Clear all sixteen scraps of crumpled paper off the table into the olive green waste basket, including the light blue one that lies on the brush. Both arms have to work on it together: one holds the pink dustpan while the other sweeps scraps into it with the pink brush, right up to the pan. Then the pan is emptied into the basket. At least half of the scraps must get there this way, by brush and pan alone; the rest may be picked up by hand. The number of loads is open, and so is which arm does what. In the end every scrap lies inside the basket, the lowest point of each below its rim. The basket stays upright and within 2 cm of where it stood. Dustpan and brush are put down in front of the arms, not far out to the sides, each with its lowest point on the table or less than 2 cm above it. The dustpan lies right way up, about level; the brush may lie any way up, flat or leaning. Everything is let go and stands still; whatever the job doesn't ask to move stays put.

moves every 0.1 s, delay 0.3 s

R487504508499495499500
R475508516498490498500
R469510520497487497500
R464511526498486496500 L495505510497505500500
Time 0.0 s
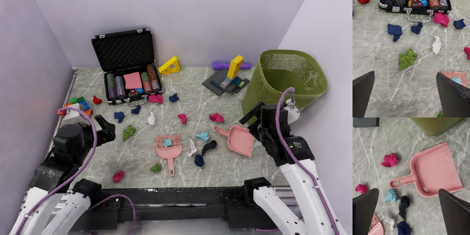C559 R575659343522562575576538447088 L431659339501541591595470512088

R463509528500486496500 L490509520493510499500
R464505527502486497500 L488511526492513499500
R464503529503485496500 L495509531493520500500
R462502530503485496500 L504500533497527500500
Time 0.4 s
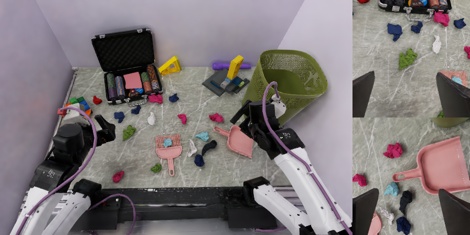C559 R566664348514567573583533454088 L429660340501543590595471513088

R462500529504484497500 L505490533501527500500
R458498530504483498500 L499489535502525501500
R457494532506482498500 L497491534501525503500
R457489532507483499500 L496491531502524503500
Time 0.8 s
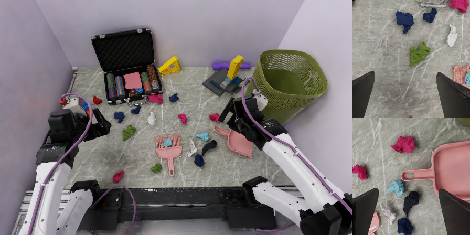C559 R556670354508570571590527464088 L423670347509559580595471511088

R454488534507482499500 L493494532501523504500
R453489535507482499500 L492498530499523505500
R454489533507483499500 L493499527499522505500
R453491533507482499500 L493502526497521506500
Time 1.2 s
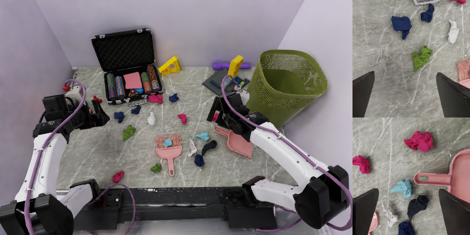C559 R547675360500572569595521478088 L420672357522564573596471496088

R452491533507481499500 L492504524496521506500
R454489532507482500500 L492503522496520506500
R452490532508482499500 L491505522496520506500
R450491532508481499500 L491507520495520506500
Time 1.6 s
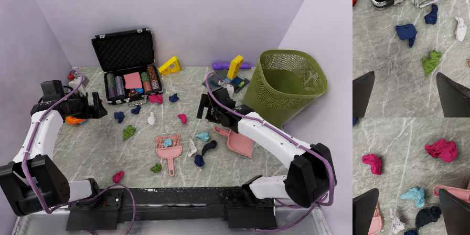C559 R536678367493573568598518492088 L416674367531570565595475481088

R452491530508482499500 L492505518496519506500
R451492531507481499500 L492506519496520506500
R451492531507481499500 L491507517495520507500
R452491530507482500500 L492506517496519507500
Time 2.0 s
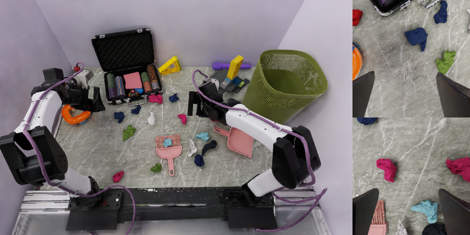C559 R524682375484573566599514509088 L411677378535576554592482466088

R450492530508481500500 L491508517496519508500
R449494529508480499500 L490509515495519509500
R451493528508481499500 L490508514495518509500
R449494528508481499500 L490509515495518510500
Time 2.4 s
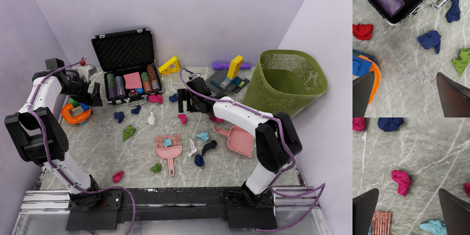C559 R515684381477574564597511522088 L408680385538580546588486454088

R449494527508481499500 L491511514495519510500
R451493526508482500500 L492509512495518510500
R450494526508481500500 L491510513496519510500
R452495524508481500500 L492510511496518510500
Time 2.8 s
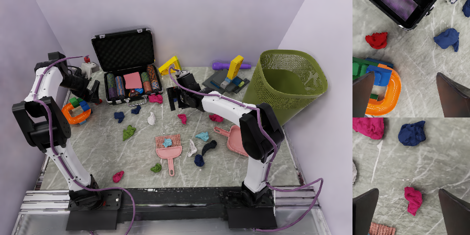C559 R504688388470573561593507537088 L403683393536585539581492442088

R454495523507482500500 L493508510497518510500
R463493516506485500500 L496506505496514507500
R470497512505488500500 L500509501496511505500
R475499508504491500500 L502510499495509503500
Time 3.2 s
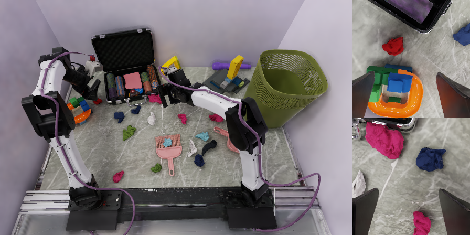C559 R493690396463572559586504550088 L399686400533589533572499430088

R477500508504492501500 L502512499495508503500
R477501507503493501500 L503512500496507502500
R478499506503493501500 L504510499496506502500
R478495507504494502500 L504508498496505501500
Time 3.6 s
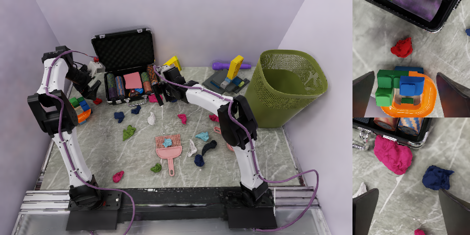C559 R487692400459571557582501558088 L397689403531591528565502424088

R479494506504494502500 L504505499497505501500
R480494504504495502500 L504506499497505501500
R480495505504495502500 L504507498497505501500
R481494504504495502500 L504505497497504500500
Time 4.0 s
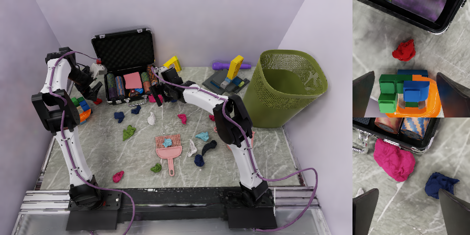C559 R485696402457572555580501560088 L397693405530592526562502421088

R482491504504495502500 L504502496497504500500
R483489503504496503500 L505500496497503500500
R484487503504497503500 L505498495498503500500
R485487503504497503500 L505499495498502499500
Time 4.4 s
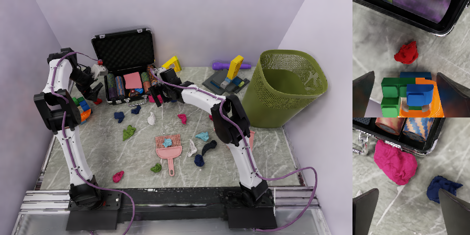C559 R484698402457572555579500562088 L397695405529592524560502420088

R485487502504497503500 L506500494497502499500
R486488502504497503500 L505499495497502499500
R490493501503498502500 L504499496
R495497502 L502499498
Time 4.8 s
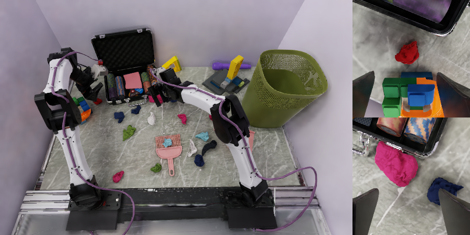C559 R482697403456571555578500563088 L397695405529593523559502419088

R499498503
R501499503
R501500502
R502500502
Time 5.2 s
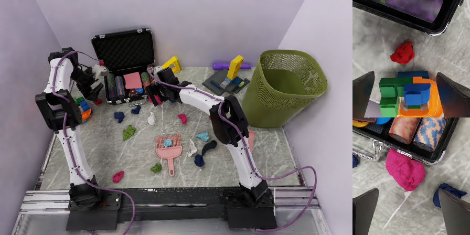C559 R480695402454569555577500564088 L398695404530593521558500418088

R502501501
R502501501
R502501501
R502501501
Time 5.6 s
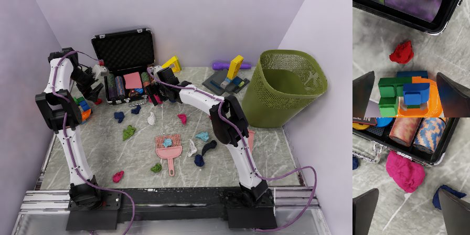C559 R479695403453568556577500564088 L398695404530593521558500418088

R502501501
R502501501
R502500501
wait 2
R496511502 L501513504501500500483
R491521504 L501526508501500500483
R489529506 L502536509501500500487
R488532507 L502538510
R489525506 L503535509
R487517507 L504529509
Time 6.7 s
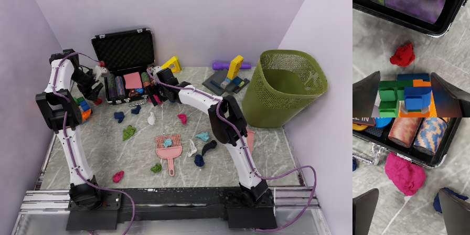C559 R478700404453569556577500564088 L398700405530593521558499418072

R489505506502500503500 L505518508
R490498504502500503500 L505509506
R494498500501500502460 L504504505501500500460
R495498498501500501460 L504502502500499500460
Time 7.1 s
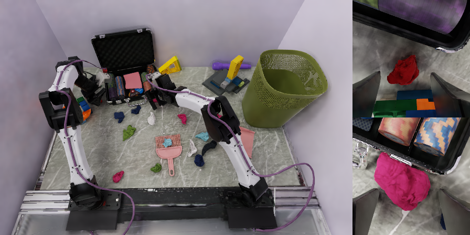C559 R477708406454570554577500564088 L398709406530593520558499418071

R495498498501500501460 L504502500500499499460
R495498498500500501460 L504501500500499499466
R496499497500500501460 L504502500500499499469
R496499497500499500460 L503501500500500499470
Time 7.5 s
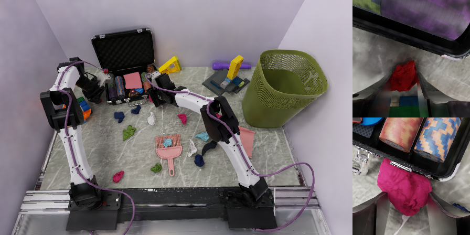C559 R476708407453569556577500564050 L398710407530593522557501418031

R497499497500500500460 L503501500500500499470
R497499498 L503501500
R499500499 L503501500
L503501500
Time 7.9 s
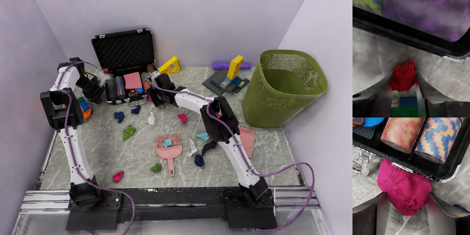C559 R475708407453569555576500565050 L398710407530593522558501419031

R502500501 L503500500
R502500501 L503500500
R502500501 L503500499
R507483495 L502480503503501500490
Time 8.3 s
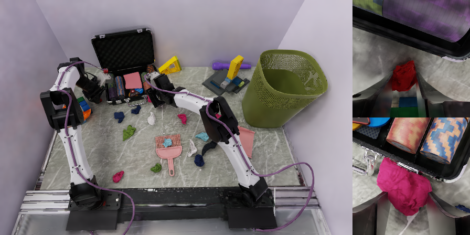C559 R474708406453569555576500565049 L398710407530593522558500419031

R512466489 L500459507505501501490
R517450483 L499439510508501502490
R521435477 L498421514511501502490
R516441483 L496435508509500502490
R512460488 L497455499505500500490
R510486491 L498475492
R510507490496500497490 L497480493
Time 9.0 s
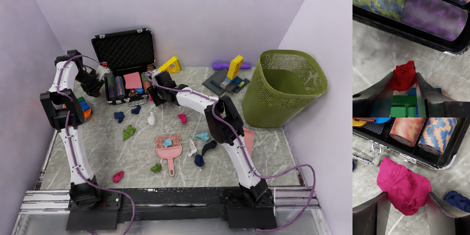C559 R477698403453568556576500565049 L398699412529592528557507418030

R510510490495500496490 L496479496
R508506492496500497490 L496479497503499501490
R505498496 L496479499504499501490
R502494500 L496480501504500501490
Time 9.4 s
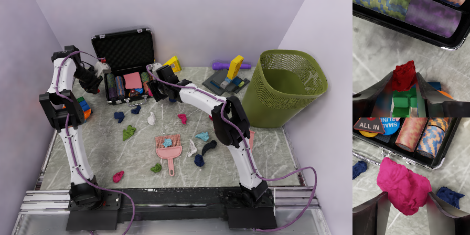C559 R478690402452567557576500565049 L399695411529591528557507418030

R501492501 L497483501503500501490
R500491502 L498491501
R500492502 L498499500
R500493502 L499503499
